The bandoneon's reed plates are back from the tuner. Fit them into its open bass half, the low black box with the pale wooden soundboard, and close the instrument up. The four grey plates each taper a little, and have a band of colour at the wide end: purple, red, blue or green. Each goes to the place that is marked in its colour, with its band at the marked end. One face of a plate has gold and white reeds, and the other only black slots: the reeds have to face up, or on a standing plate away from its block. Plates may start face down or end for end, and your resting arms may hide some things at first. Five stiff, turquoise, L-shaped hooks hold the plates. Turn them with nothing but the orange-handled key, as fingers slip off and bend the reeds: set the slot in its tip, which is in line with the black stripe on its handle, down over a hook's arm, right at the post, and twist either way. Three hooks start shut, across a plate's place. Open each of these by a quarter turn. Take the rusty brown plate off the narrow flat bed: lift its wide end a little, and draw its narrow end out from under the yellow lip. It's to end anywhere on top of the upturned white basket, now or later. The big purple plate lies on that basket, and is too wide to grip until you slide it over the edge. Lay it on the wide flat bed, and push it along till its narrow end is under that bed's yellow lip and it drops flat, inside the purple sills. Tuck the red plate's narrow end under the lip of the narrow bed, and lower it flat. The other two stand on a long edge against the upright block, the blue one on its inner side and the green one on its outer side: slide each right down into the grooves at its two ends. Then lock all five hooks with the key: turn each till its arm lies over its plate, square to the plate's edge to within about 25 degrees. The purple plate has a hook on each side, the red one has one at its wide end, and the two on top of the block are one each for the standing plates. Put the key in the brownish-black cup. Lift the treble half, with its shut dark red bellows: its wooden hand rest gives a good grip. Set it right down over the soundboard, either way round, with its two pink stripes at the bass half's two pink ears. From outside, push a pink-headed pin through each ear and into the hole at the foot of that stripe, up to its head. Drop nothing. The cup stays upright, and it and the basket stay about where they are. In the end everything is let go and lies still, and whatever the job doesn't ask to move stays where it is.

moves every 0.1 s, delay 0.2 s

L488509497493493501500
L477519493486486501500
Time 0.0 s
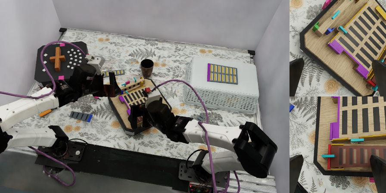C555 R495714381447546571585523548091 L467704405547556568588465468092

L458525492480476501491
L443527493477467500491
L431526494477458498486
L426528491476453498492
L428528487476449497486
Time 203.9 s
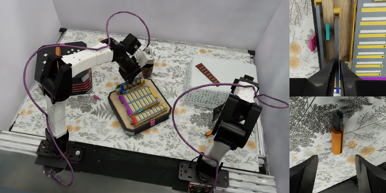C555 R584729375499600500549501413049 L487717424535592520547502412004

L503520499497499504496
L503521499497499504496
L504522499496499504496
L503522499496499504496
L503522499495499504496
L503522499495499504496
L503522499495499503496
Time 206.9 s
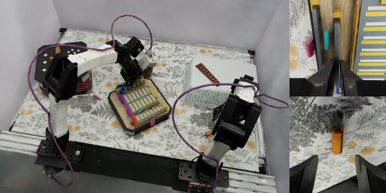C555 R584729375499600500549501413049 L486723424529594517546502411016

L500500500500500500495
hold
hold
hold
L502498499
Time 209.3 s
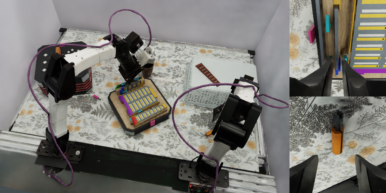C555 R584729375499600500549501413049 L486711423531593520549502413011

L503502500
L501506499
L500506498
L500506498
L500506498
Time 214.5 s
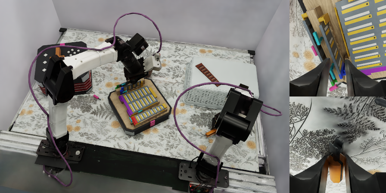C555 R583739375497600500547501412020 L494710418536592517498519402024

R433440518506507530490 L535458466524556492510
R423441519506507535490 L535459464524556492506
R419439521505507537490 L533461461524555491508
R418436522505506538490 L533461459524554491505
R420436518503505538490 L529462457523550490500
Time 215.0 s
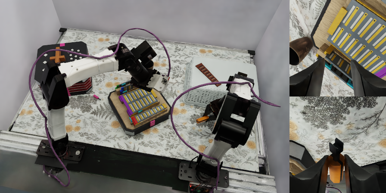C555 R565723383470595508539519410020 L505701407548587512445540427035

R424438514502504537490 L528460457522546489500
R431445507499503535490 L523463460519540489500
R438450503497502533490 L519465463516536489500
R448458499496501528490 L515470468513529490500
R457464496496499523490 L511474471509523491500
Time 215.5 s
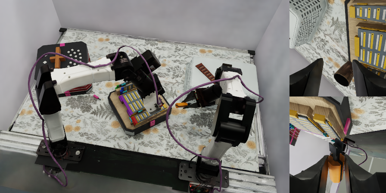C555 R538707388435576509525532409020 L516692391557582503420556481039

R467470495496499518490 L508477476507518492500
R474475495497499515490 L506478481505514492500
R483479496498500512490 L503481487503510493500
R488483496498500509490 L502483491501506493500
R492486496499500507490 L501484493499504494500
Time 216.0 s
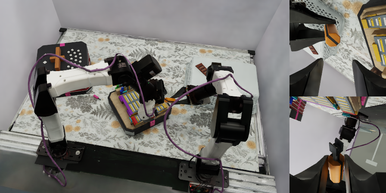C555 R529702388425566506521532408020 L518689386559581500419559500039

R493488496499500506490 L501485494499503494500
R493488496500499505490 L501485494498502494500
R493489496500499505490 L501485494498502494500
R494490496500499504490 L500486495498502494500
R496491496500499503490 L500490496499501496500
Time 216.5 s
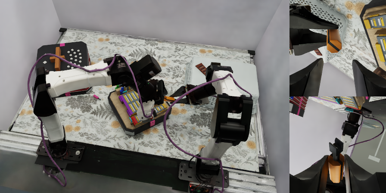C555 R528700388422563505520532407020 L519687385561579498421561502039

R498493497 L501496498
R499495498
R500496499 L501504501
R500497500 L501504501
R501498501 L501504501
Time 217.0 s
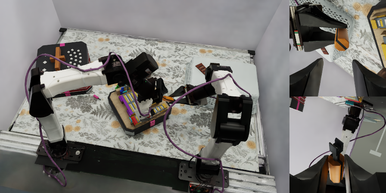C555 R527699387421561504519531407020 L519684384564577497423564503039

L501504501
L501504501
L501504501
L501504501
L501504501
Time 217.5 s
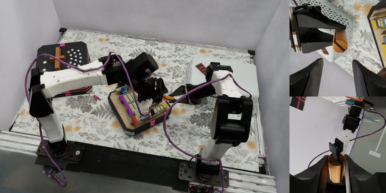C555 R527698387421561505519532407020 L519684384564577497423564503039

L501503501
hold
hold
hold
hold
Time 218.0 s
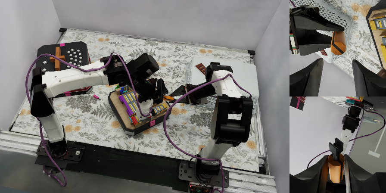C555 R527698387421561505520533408020 L519686384563577497423563503039

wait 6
L502502501
L505505501
L508510501
L511513501
L511514502501500500500
L509514502
L507514502
L506515501
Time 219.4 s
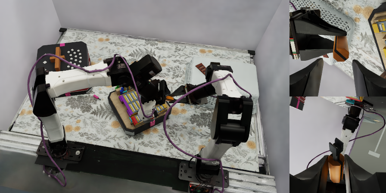C555 R527698387421561505520533408020 L522688384564577497423564503039

L506516500
L505514500
L504513501
L503511501
L501510501
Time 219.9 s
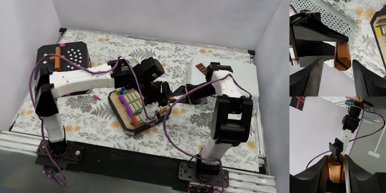C555 R527698387421561505520533408020 L524690384564577497423564504039

L500510501
L500510501
L499510501
L499510501
L499509501
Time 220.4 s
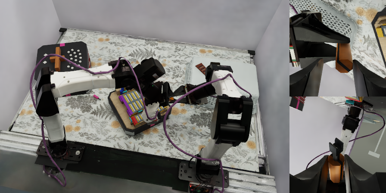C555 R527698387421561505520533408020 L525691384564577497423564504039

L500505501
hold
hold
hold
L500499500500500500461
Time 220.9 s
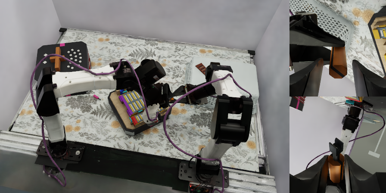C555 R527698387421561505520533408020 L525693384563578498422563503039

L500500500500500500461
L500500500500500500474
L501498499500501499481
L501499499500501499481
L501498499500501499481
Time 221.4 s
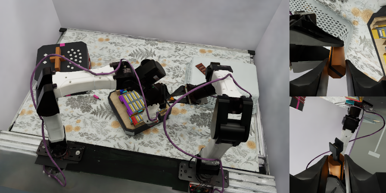C555 R527698387421561505520533408020 L524693384563578498422563503020

L501499500
L501499500
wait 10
L500498499
R499500500500500501515 L500498499
R499500500500500501515 L500498499
R499500500500500501514 L500498499
hold
L496501500
L496501501
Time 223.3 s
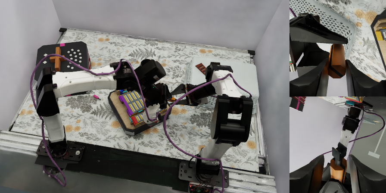C555 R527698387421561505520533408033 L526692384564577496424564504020

L496501501
L496501502
L496501501
R505496499 L497501501
R511493498499501500500 L497500501
R524486495500500498500 L498500502
R534479491502499497500 L498499502
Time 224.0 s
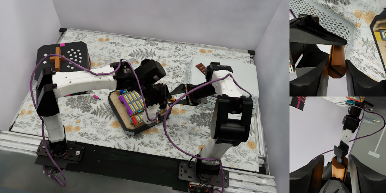C555 R527698387421561505520533408033 L525693384563577496423564504020

R550489487512493489500 L496500503499496501490
R559504480520487482500 L493502503496493502490
R567525476526480473500 L479505504486481507490
R570538474530476467500 L466507503476470512490
R571546475530469462500 L460502506470461513490
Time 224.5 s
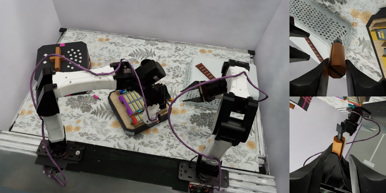C555 R545695387427566515525547416033 L523694384561579497421561498020

R572551475530465458500 L460493510469455511490
R572552477527461456500 L464490511469453508490
R574550479525459454500 L466496507469453508490
R575544481521459455500 L467504503470455508490
R576540482517459456500 L469507500471458507490
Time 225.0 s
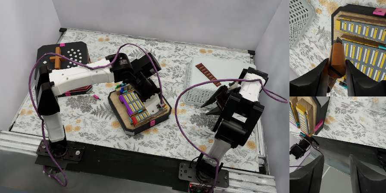C555 R569711381450584521568553450033 L509695388551586499430541442020

R572533483513462459500 L474510497475463506490
R568528484509465462500 L477511495477468505490
R562521485506469465500 L480513493482476505490
R558515487503472468500 L482513494485482504490
R549511487501477473500 L488513495488487504490
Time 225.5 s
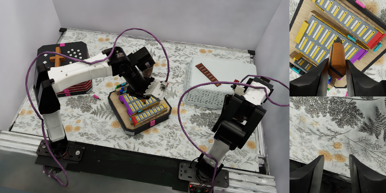C555 R590725376476594522596527492033 L498700389543590498462516409020

R541508487500482477500 L493515495489490504490
R532505487499487482500 L498514495491494504490
R526503488498491485500 L501516495492497504490
R520499491499494488500 L502515496493499503490
R516498493499497490500 L502514496494500503490
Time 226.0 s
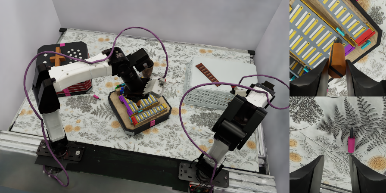C555 R601729373489597520599508514033 L495703388540592496473508404020

R512497493499499492500 L502511497495500502490
R511496494499500493500 L502510497495500502490
R509496493499500494500 L502510497495500502490
R509496493499500494500 L502510497495501502490
R508497494499501495500 L502509497496501502490
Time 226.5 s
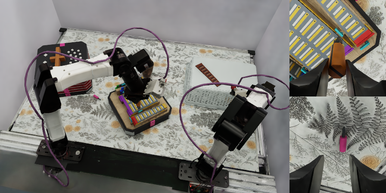C555 R603729373493598520598504517033 L495705388539592495474505404020

R505498496499501496500 L501505498
R503500498
L500498499
L500498500
L500498500
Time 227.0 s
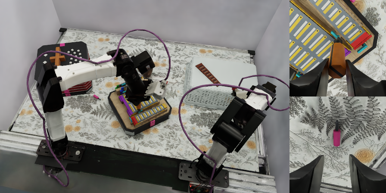C555 R605729371498598519599499516033 L495707387537592491473502404020

L500498501
L500498501
L500498501
L500498501
L500498501
L500498501
L500498501
L501499500
L502500499
L502502499
L502504500
L503506500501500501490
L503508500
L503509500500500502490
L503510501
L503510501
L503509500
L503508500
L503507500
L503507500
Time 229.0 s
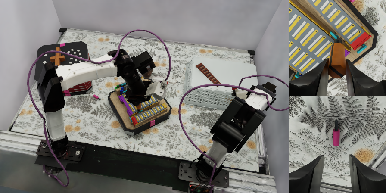C555 R605729371498598520599499516033 L495708387536593491473501404020

L502507501
L501505501
L500503501
L499502501
L499502501
L499501500
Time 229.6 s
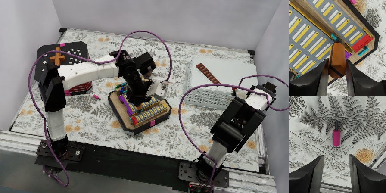C555 R605729371497598520599499516033 L496709388536593491473501404020

L499501500
hold
hold
hold
L500501499
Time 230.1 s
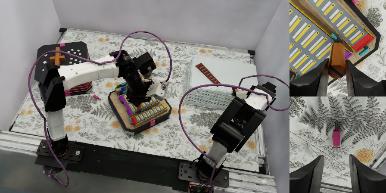C555 R605729371497598520599499516033 L496709388535593491474501403020

L500502500
L501503500500499500490
L501505500500498499490
L501505501501491499490
L501503501501484499490
L501501502501474499490
L501501502501466500490
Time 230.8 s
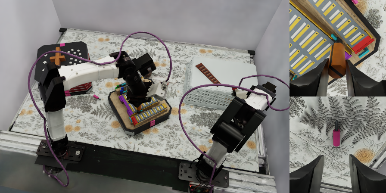C555 R605729371497598520599499516033 L496710388537593494483500401020

L501501503501458500490
L500501503501451500490
L499501504501447500490
L498501504501445499490
L498501503501443499490
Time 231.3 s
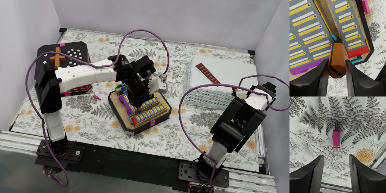C555 R605729371497598520599499516033 L496710388535593510525502403020

L497501503501443499490
L497501502500443499490
L497501502500443499490
L497501501500447500490
L497501501500451500490
